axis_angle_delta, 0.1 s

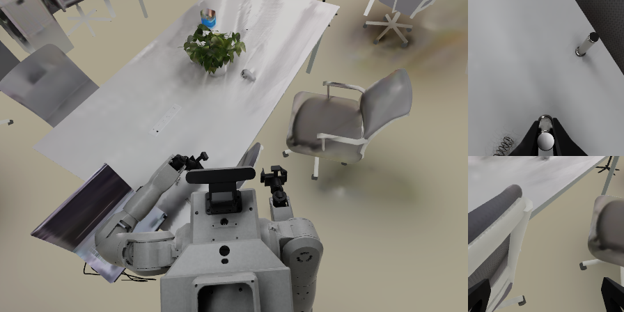R 443 -247 160, 94 0 -35, 1 -100 2, 90. L 502 135 103, 21 -47 -86, -91 -42 1, 12. Camera -122 -24 1362, 48 -2 -88, -7 -100 -2

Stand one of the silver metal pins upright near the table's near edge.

right position: -0.1 0.1 -0.2; gripper: 8.9
left position: 2.6 -2.5 1.1; rotation: -0.39 -0.16 -0.91 2.9; gripper: 0.0
